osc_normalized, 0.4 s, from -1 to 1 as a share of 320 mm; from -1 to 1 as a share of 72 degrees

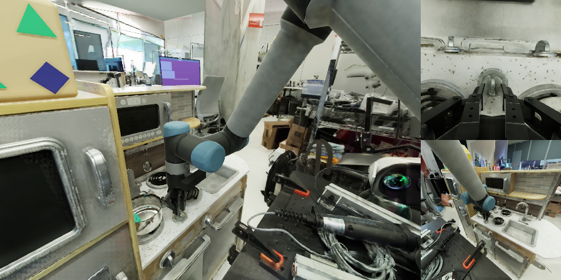R 601 99 46, 0 0 -100, -10 100 0, 22. Camera 229 398 484, 59 -72 -36, -76 -65 4

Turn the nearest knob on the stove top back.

[0.000, -0.001, -0.011, 0.000, 0.000, 0.000, 0.49]
